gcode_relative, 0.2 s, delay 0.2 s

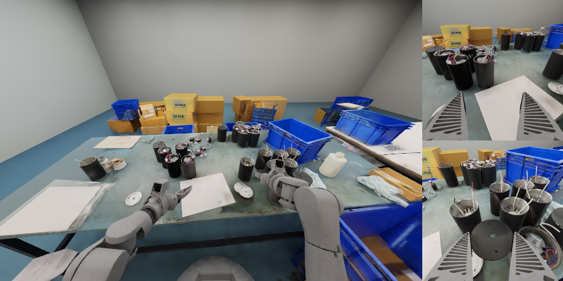R 519 -286 186, 74 -19 -65, -26 -96 -2, 88. L 462 189 184, 85 -18 -50, -21 -98 0, 119. Base. Camera 56 24 733, 84 -1 -55, -1 -100 -1

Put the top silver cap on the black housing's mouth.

T1 G91 G1 X-16.1 Y-39.0 Z-0.9 A-1.1 B0.3 C-1.2 S73.5
T2 G91 G1 X0.0 Y0.0 Z0.0 A0.0 B0.0 C0.0 S119.2
